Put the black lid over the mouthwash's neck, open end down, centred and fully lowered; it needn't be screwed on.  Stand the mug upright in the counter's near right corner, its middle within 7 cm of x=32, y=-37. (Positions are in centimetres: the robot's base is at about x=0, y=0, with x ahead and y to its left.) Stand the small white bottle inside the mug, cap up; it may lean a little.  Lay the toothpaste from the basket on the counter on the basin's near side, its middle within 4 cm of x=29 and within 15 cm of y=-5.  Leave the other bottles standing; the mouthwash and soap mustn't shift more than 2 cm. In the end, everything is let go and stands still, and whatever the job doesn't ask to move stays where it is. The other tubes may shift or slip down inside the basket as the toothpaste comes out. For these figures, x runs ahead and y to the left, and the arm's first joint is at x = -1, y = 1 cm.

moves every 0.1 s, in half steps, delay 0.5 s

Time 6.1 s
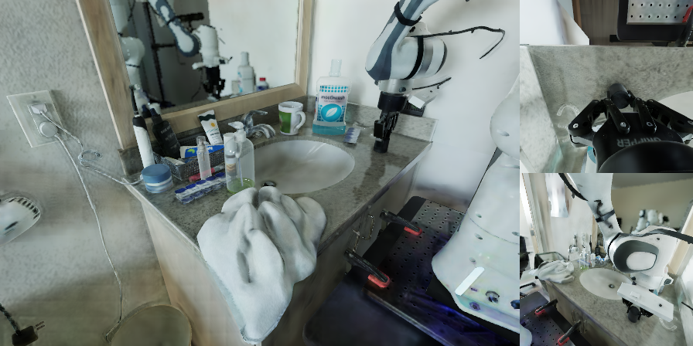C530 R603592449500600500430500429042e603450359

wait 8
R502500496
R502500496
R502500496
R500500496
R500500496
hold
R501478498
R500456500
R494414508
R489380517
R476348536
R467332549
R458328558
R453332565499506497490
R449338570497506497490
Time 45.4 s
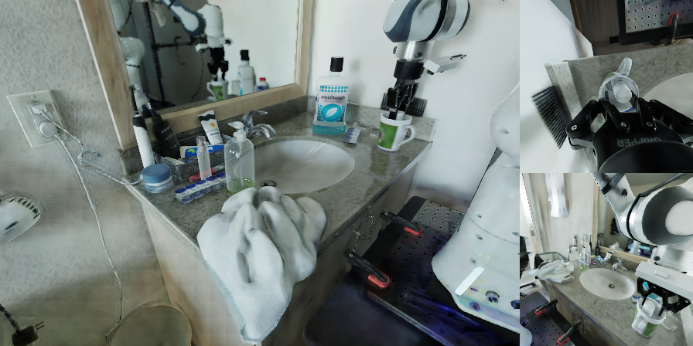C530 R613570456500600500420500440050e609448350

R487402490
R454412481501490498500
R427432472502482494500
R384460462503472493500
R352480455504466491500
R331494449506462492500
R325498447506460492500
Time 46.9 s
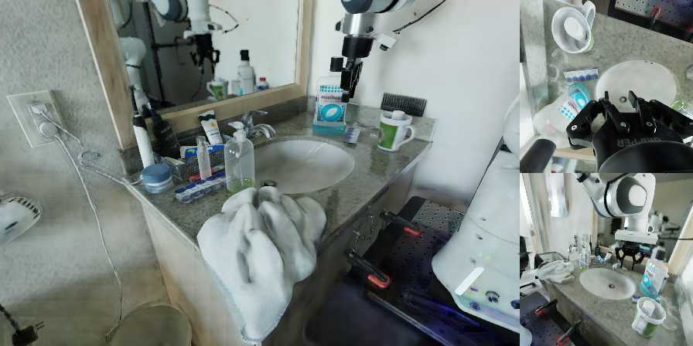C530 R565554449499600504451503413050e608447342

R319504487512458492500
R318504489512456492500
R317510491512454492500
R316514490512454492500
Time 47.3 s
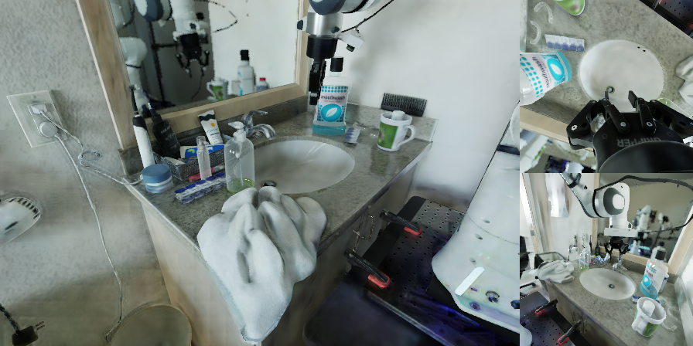C530 R539553441498600508471507405050e603447343

R326532492512454492500
R336546494512456492500
R354570497509470493500
R366586500509482495500
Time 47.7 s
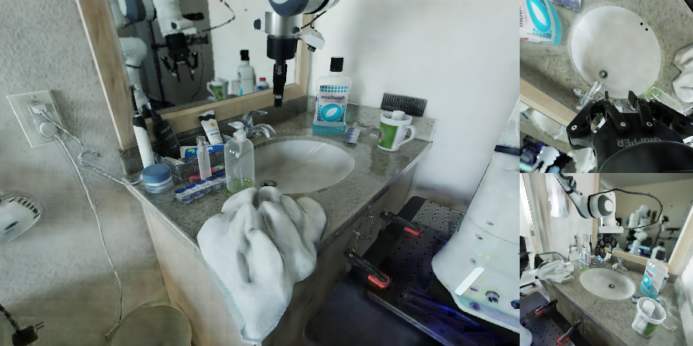C530 R512552436497599511491511401050e593448348

R390592504508492497500
R409592505508496497500
R432576506507500499500
R449558507507502499500
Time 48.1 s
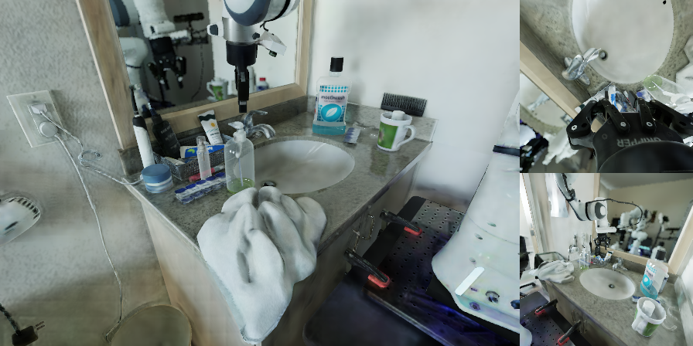C530 R487555432496599514513514402050e580453354

R467534506507504499500
R478514506507504499500
R486504503507504499500
R488500502507504499500
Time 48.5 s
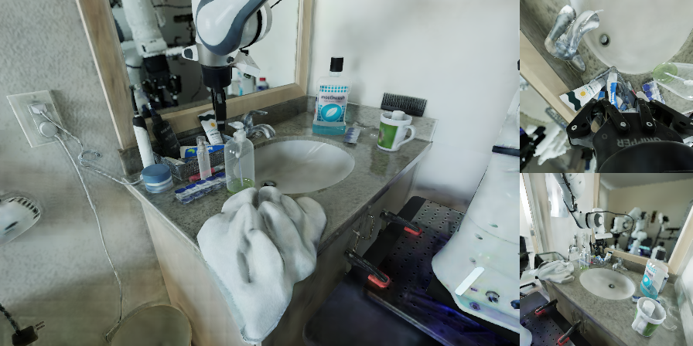C530 R472568430496599514521515403050e568460360

R492502499507504499500
R494504498507504499500
R494506498505504498500
R494504498
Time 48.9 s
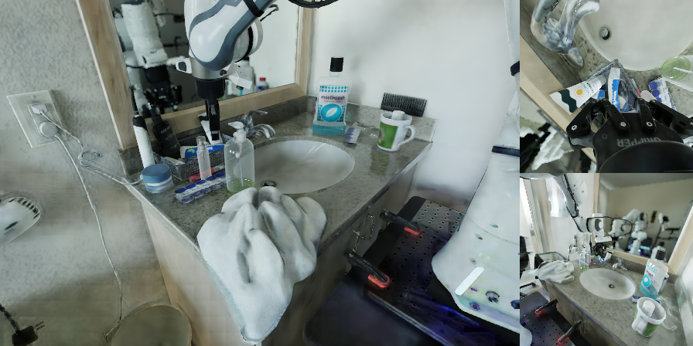C530 R468574431496599514521515403050e564464362

R497504501
hold
hold
hold
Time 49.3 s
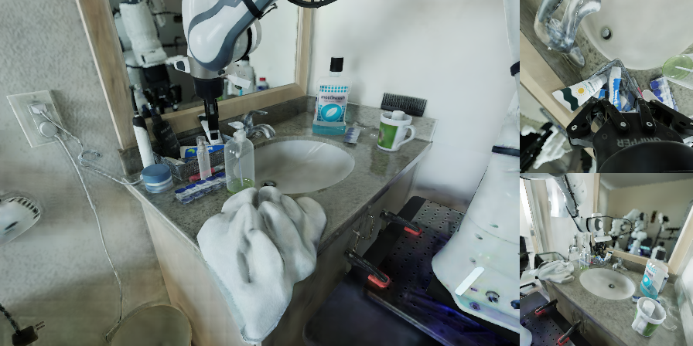C530 R467573431496599516520516403050e563464362

hold
hold
R502514505
R501530509500498500500
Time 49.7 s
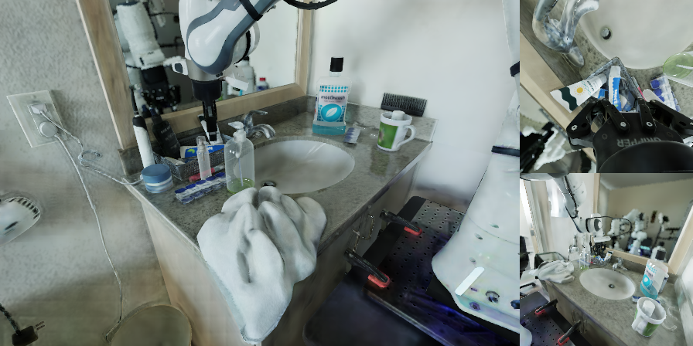C530 R466574431497598517519517403050e563465362

R502546512
R501556513500496500500
R501558513
R501558513500494500500
R501550513498494499500
R502544512498494499500
R501526509500494500500
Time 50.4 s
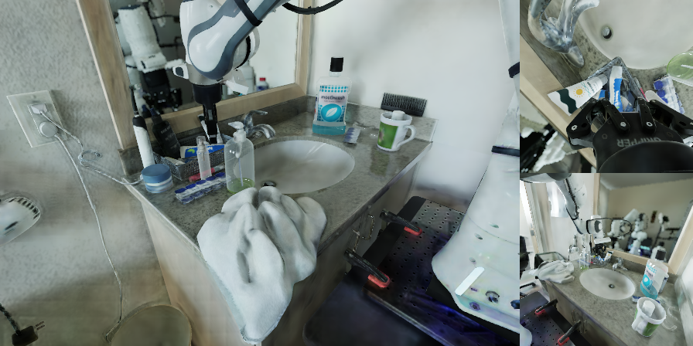C530 R466577432497598517519518404050e561466363

R502512505500494500500
R504510502498494499500
R504510500498494499500
R504510500498494499500
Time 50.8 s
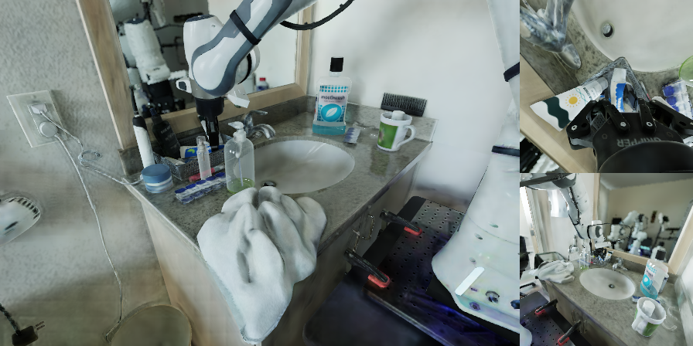C530 R466586434497598517520518404050e559469365

R504510500498494499500
R504510500
R504510500
R503508497498498499460
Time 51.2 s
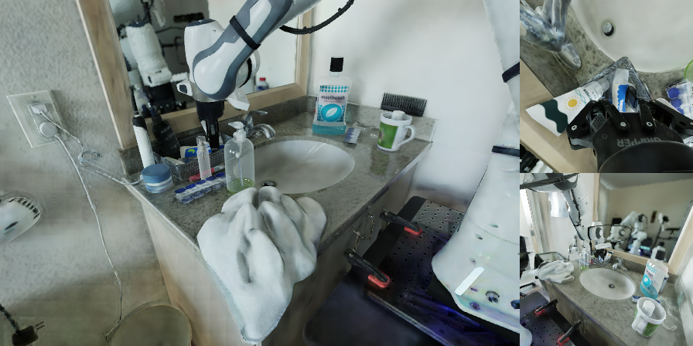C530 R466587435497598518520518404050e558470366

R504508495498498499460
R504508495498500499460
R504508495498500499464
R505508498498500499469
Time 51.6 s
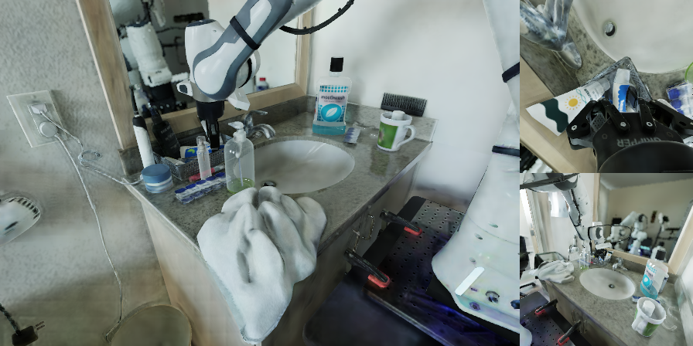C530 R466588435496598518522518404050e558470366

R505506498498500499470
R505506498498500499470
R505506498
R505506498
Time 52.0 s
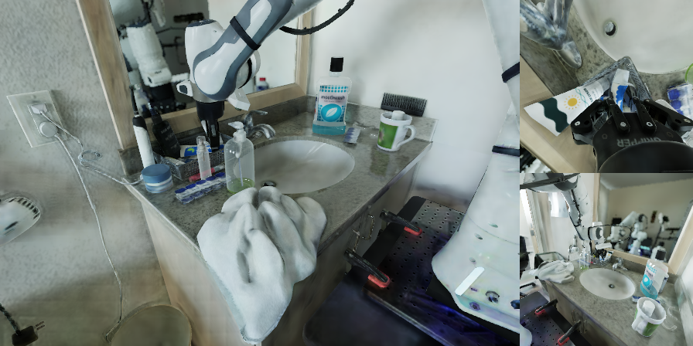C530 R466588435496598518523518404031e558470366

R505506498
R505506498
R505506498
R505506498
R505506498
R505506498
R505506498
R505506498
R505506498
R505506498
R505484498
R505462498
R507422499
R510384498
R534366492496498498490
R557364487495494496490
R604396479494486493490
R642428471490480492490
R677454461489474489490
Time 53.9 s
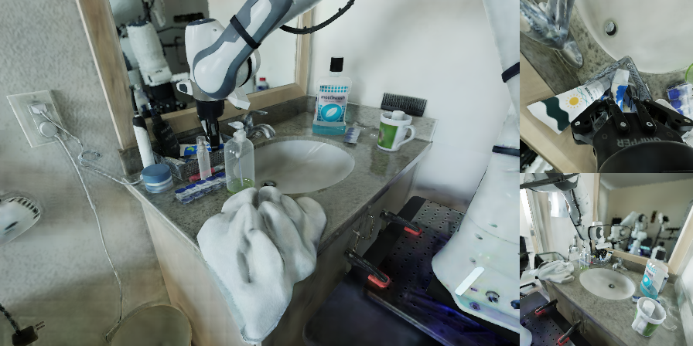C530 R466586436496598518523518404031e559469366

R696466456488472488490
R700466451487470490490
R699464449488470493490
R697464448488470493490
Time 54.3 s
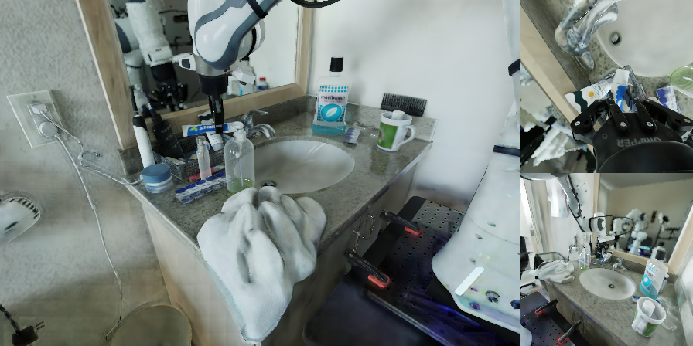C530 R472571438497598518528519406031e566463364

R695466447490470494490
R692472444490468494490
R692476439490466494490
R688484433491474496490
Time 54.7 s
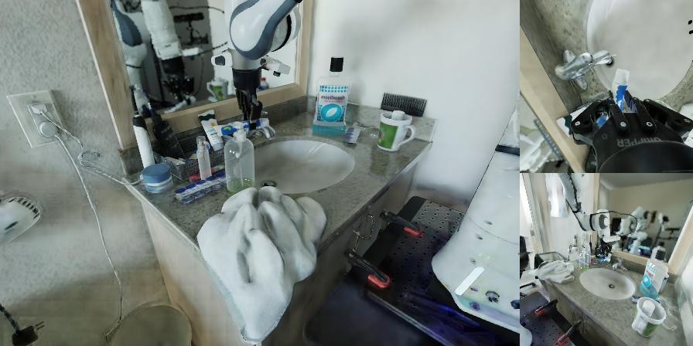C530 R497570438502599514543511411031e579455359

R685492430494482498490
R679502423497490501490
R675512419501494503490
R661520415504498506490
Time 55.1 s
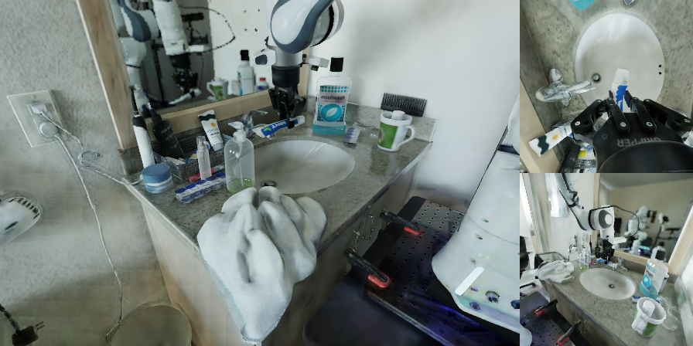C530 R525569436507599510558504419031e592449350

R649526413506498507490
R625528418506500507490
R606528427505500509490
R575536445507500509490
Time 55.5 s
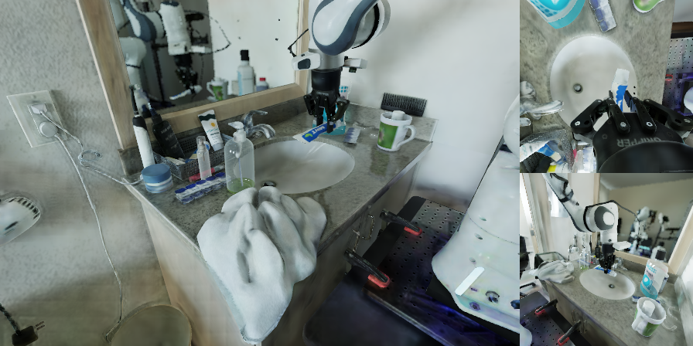C530 R552571429510599505565497424031e603447340

R552546459508500508490
R527550472506500507490
R511552483505500504490
R502544494
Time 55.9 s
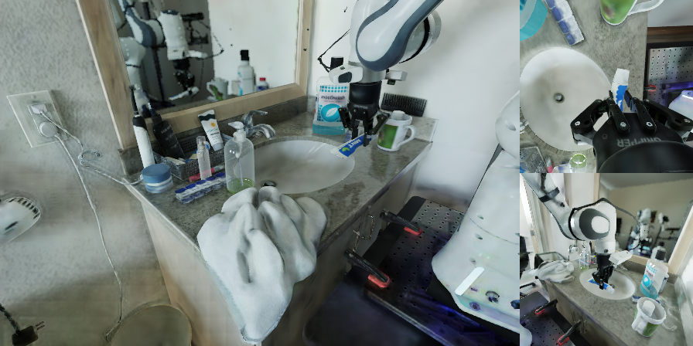C530 R575578420511599505566496425031e612446330

R502538501
R503532503
R502528505503504503490
R502516505503506503490
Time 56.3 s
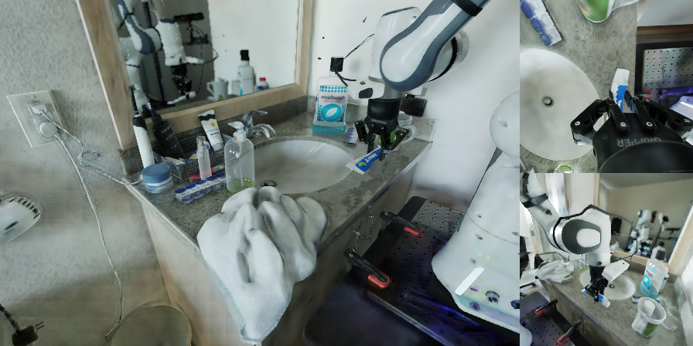C530 R583586413509599506566499425031e615447327

R503506503503506503490
R503498503504506502525
R503496503504506502525
R503496503504506502525
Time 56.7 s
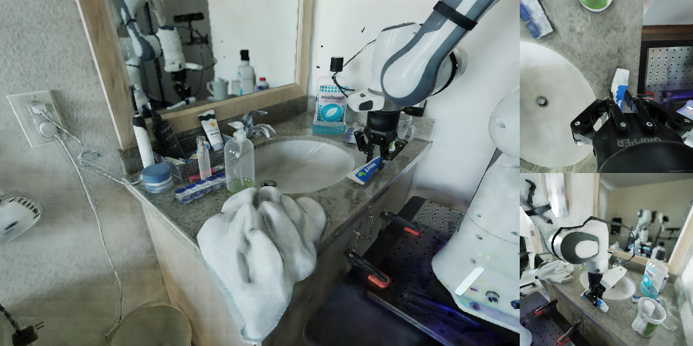C530 R583593413508599506568499427031e612446333

R503494503504508502517
R501494503504506502509
R500494500
R501494498
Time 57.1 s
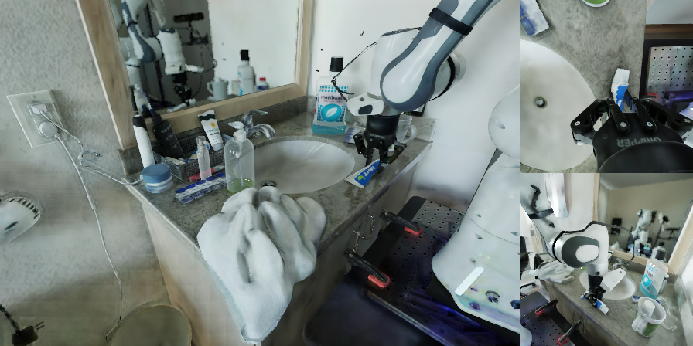C530 R583595413508599506568499427035e610446336

R499496497
R499496497
R499496497
R499494497
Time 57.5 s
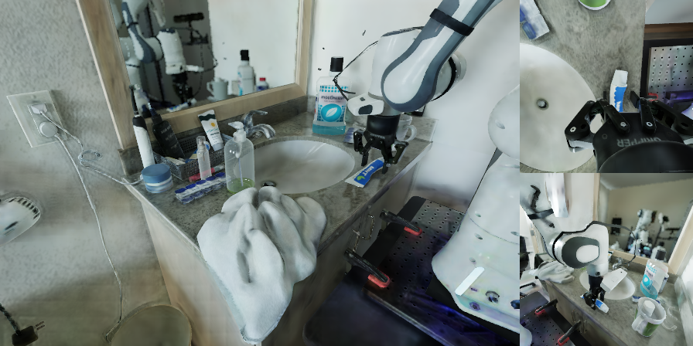C530 R583595413508599507567500426056e610446336

R499496497
hold
hold
hold
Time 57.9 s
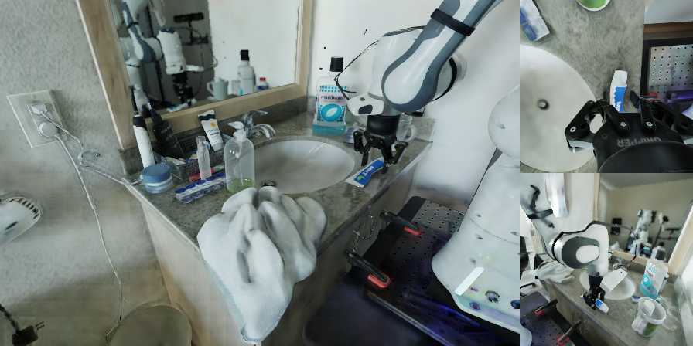C530 R583595413508599508566501425056e610446336

hold
R502480501
R502458501
R498416504502500496500
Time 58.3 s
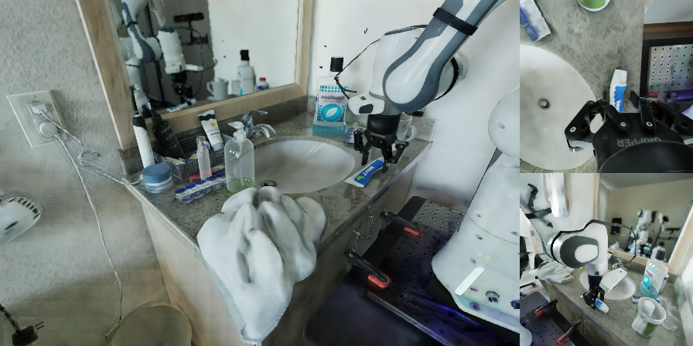C530 R583594413507599508566501425056e611446334

R495382507506500492500
R485358511512500488500
R476350512518500484500
R475364509518500482500
R477382508516500483500
